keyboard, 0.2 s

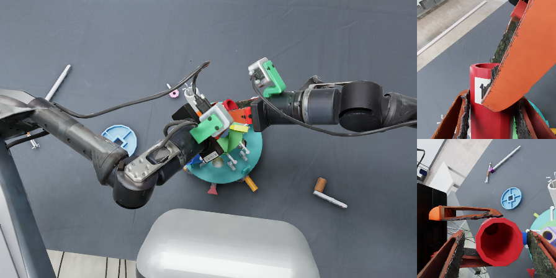R 44 676 236, -86 49 15, 49 68 55, 51. L 23 692 235, 60 48 64, 60 26 -76, 34. Camera 1027, 0 96 26, 100 0 0

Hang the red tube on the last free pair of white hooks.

R> a3 f2 w1 L> x13
